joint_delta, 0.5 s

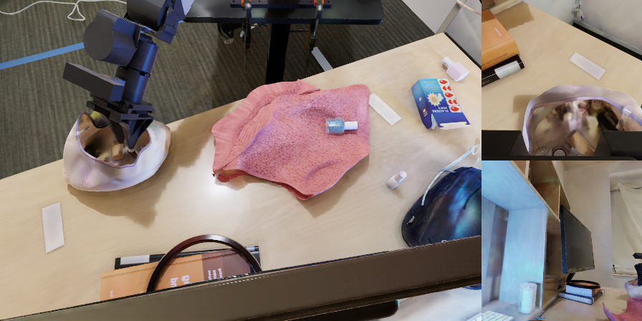R joints -32 158 154 -34 -3 -3, 575 -357 90, 69 -37 -62, -47 -88 1, 23. Camera 892 -129 622, -46 0 -89, 0 100 0

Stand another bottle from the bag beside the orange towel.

R500521497481502500501
